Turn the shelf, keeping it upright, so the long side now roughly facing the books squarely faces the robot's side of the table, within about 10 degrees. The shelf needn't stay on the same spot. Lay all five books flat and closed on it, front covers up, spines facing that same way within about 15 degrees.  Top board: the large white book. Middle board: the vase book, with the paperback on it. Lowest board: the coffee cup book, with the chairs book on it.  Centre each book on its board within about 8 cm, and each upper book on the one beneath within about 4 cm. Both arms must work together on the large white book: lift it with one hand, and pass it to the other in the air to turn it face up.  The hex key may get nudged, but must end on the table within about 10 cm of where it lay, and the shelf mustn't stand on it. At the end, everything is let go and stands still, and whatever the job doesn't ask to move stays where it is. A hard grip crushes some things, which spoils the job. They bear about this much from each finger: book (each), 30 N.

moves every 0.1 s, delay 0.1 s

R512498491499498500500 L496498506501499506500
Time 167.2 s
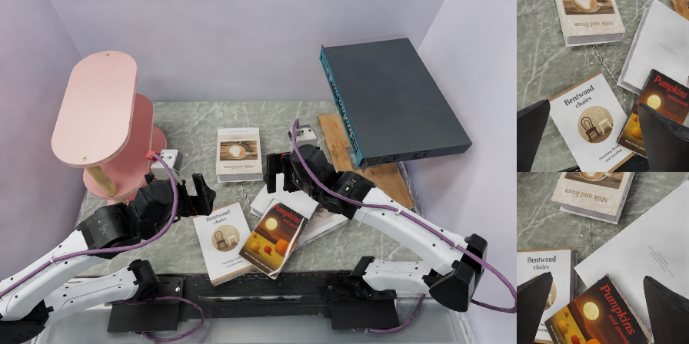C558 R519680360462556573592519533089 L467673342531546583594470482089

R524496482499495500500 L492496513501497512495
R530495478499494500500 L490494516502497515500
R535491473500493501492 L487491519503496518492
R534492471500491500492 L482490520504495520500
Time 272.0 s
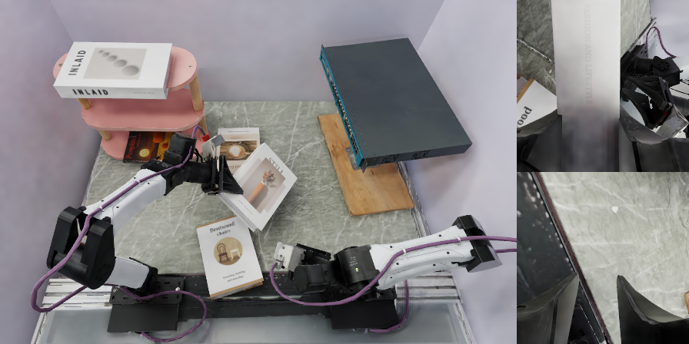C558 R538721312460580546530464588038 L490697355585550518553418477039

R494502504494510511507 L468485508502487499490
R494503503494510511507 L471485505502488498490
R494502505494511512505 L470484505501487497490
R493502503495509511500 L474483506501489497490
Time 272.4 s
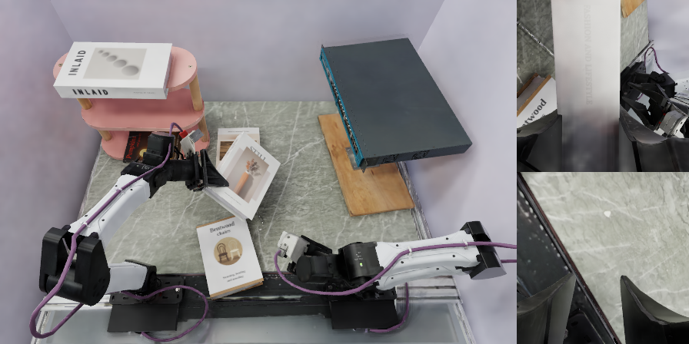C558 R538720315458578547542471586044 L479692359582548531555418481039

R493502502495508510506 L480485503501491496490
R493503501495507509506 L485488500500493496490
R494503501495506508505 L487489499499493496490
R494503500495505507500 L489488501500494496490
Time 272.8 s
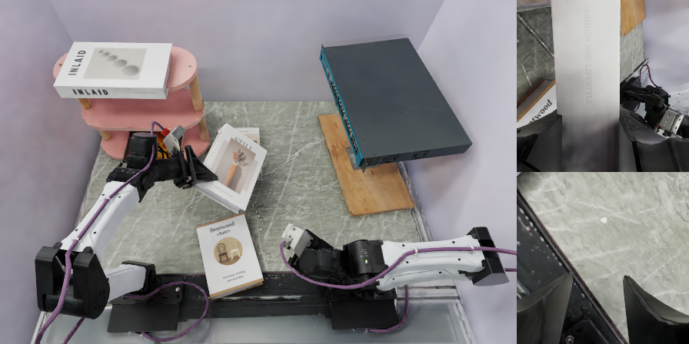C558 R537719316455575548551477583050 L473688360579545541554417485039

R494503500496505507500 L491489501500495497490
R494503499496504507500 L492491501500495497490
R494503500496504506500 L492491501501496497490
R494503500497504506500 L492491501501496497490
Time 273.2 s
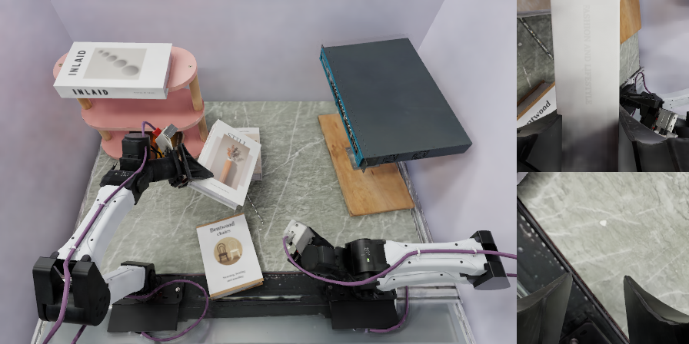C558 R537719317454574548555482581050 L470686361578543546553416487039

R494503500497504506500 L492491501502496497490
R494503498497503505500 L495492501501497498490
R494504498498502504500 L497494501
R494504498498502503500 L499495502
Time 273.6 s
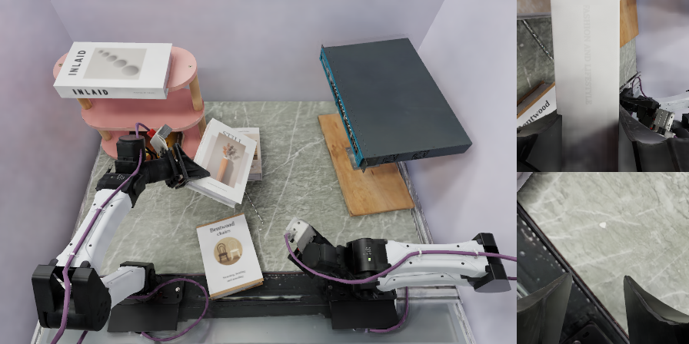C558 R537719317453574549558484580050 L468685361577541549552416489039

R495504498498501503500 L499495502
R495504498498501503500 L499495502
R496504498 L499495502
R497502499 L499495502
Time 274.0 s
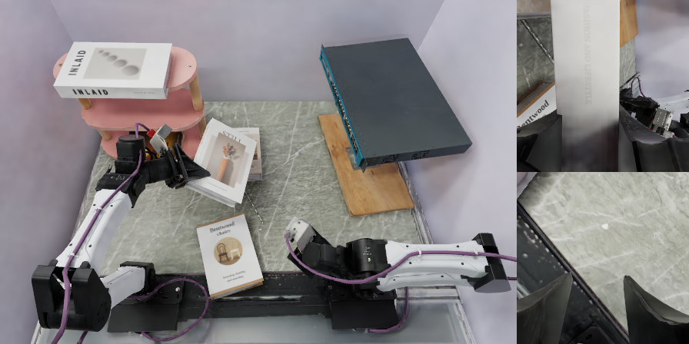C558 R536719317452573548559486580050 L468684361577541549552415489039

R497501499 L499496502
L499496501
L500496501
L500496501
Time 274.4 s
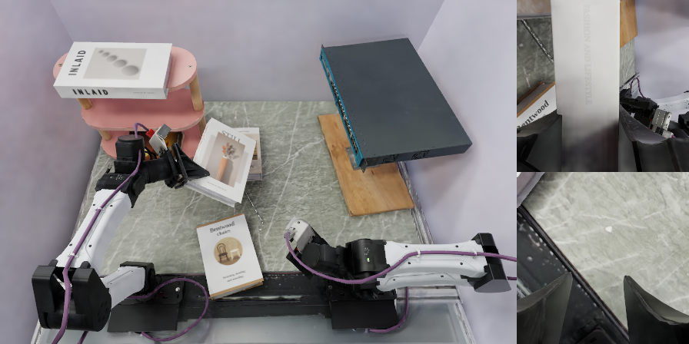C558 R535719317451573548560488579050 L468684361577541549552415490039

L500496501
L500497501
L500497501
L500497501
L500497501
L500498501
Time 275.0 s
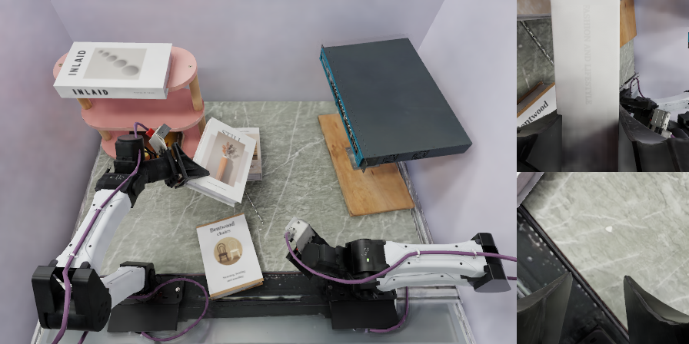C558 R535720317451573548560488579050 L468684361577541549552415489039

hold
hold
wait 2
R500498505498505505507 L490492501502493497490
R499496510496511510507 L481483503504485494490
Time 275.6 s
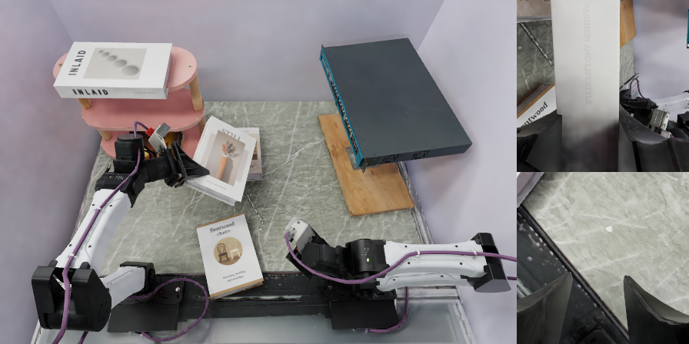C558 R535720317451573548560488579051 L468683361577540550551415489039

R497493514493516515511 L475479503505479492490
R494490514492518520507 L475482501504476491490
R490488513492518522511 L477491503501475490490
R490489512492518522507 L476497507499473489490
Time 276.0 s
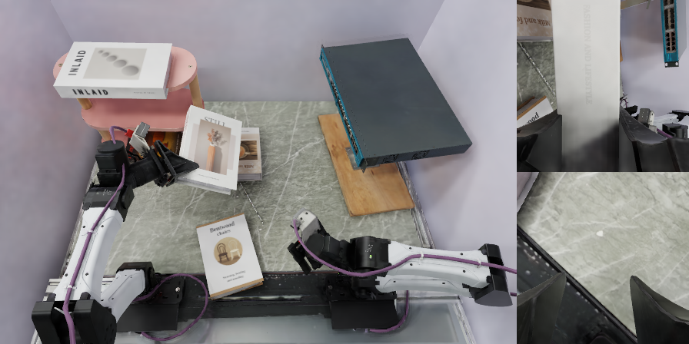C558 R536719321452571552572499569064 L461673360570529565547412489039

R489488513491518522511 L475501510498471489490
R490488514491518523507 L474501513498470488490
R489487515492518524512 L472501515498469488490
R489486514492517524507 L469501517498468488490
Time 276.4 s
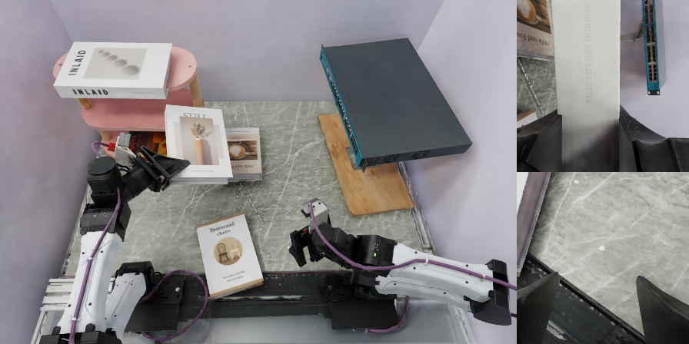C558 R535718326450566556583518553076 L456670360556520580538408496039

R488485514492517524510 L467502521499468489490
R489484515492517525505 L464503524500467489490
R489484516492517525505 L463506529500467490490
R490484516493517525500 L463507531501467490490
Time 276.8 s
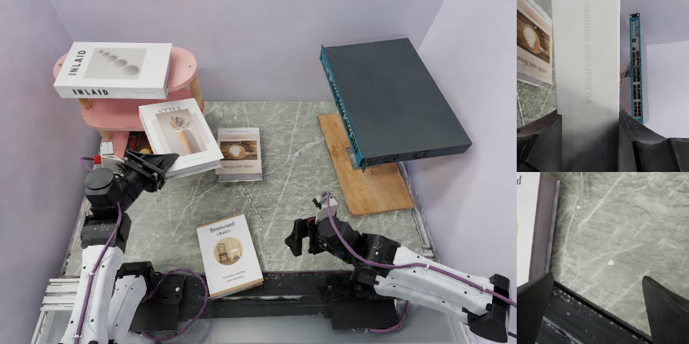C558 R534716330449561560586537535087 L449668363536514592528404504039

R490483517493517526500 L463508535502466491490
R490482517493517526500 L462509538503466492490
R491481518493517526500 L462510539504465492490
R491480519494517526500 L461510539505464492490
